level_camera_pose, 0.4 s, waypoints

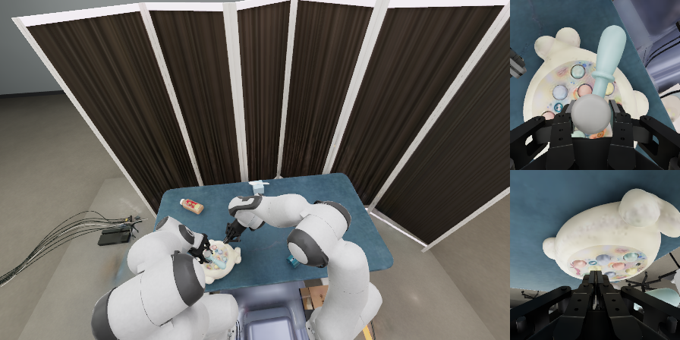R -179 1037 482, -61 71 -35, 49 0 -87, 1. L -264 1036 399, 44 90 -8, -26 4 -97, 35. Camera 1149, -2 72 70, 100 2 0
R455759370439571465549500413001 L434759350544590492474504403035

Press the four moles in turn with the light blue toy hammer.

R455762370439571465549500413000 L434759350544590492474504403015
